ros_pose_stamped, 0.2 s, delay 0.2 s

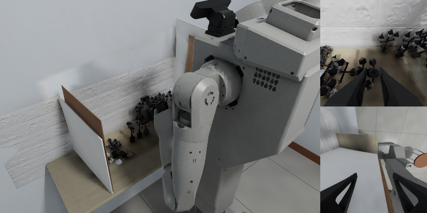R 273 -315 409, 0 2 -100, -100 1 0, 90. L 485 63 134, 75 1 -66, 1 -100 -1, 33. Camera -420 715 965, 63 -53 -56, -65 -76 0
right_pose: {position: {x: 0.2730, y: -0.3153, z: 0.4095}, orientation: {x: -0.703, y: 0.711, z: 0.006, w: 0.009}}
right_gripper: {position: 0.0895}
left_pose: {position: {x: 0.4854, y: 0.0631, z: 0.1339}, orientation: {x: -0.910, y: -0.001, z: -0.414, w: 0.004}}
left_gripper: {position: 0.0326}

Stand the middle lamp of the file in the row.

right_gripper: {position: 0.0893}
left_pose: {position: {x: 0.4775, y: 0.0588, z: 0.1592}, orientation: {x: -0.908, y: 0.013, z: -0.420, w: -0.005}}
left_gripper: {position: 0.0324}
